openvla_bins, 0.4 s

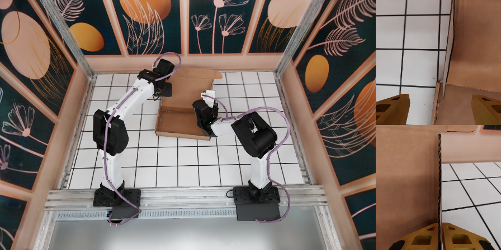R 115 -128 1046, 25 -66 71, 97 13 -22, 1. L -134 -162 982, -10 -3 99, 99 0 10, 55. Camera 965, 0 -49 -87

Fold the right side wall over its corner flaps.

127 134 123 157 131 126 0 128 128 128 128 128 128 152
